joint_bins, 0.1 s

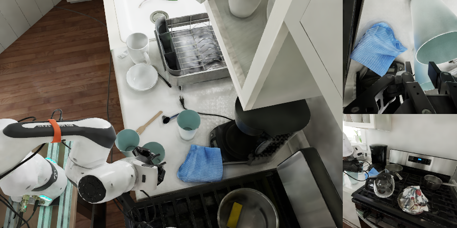R joints 24 -33 -37 -160 27 154 -65, 450 -14 159, 46 43 -78, -55 82 14, 30. Camera 473 -337 1136, 3 45 -89, 100 -6 0

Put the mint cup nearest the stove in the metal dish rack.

131 129 125 127 130 131 125 86
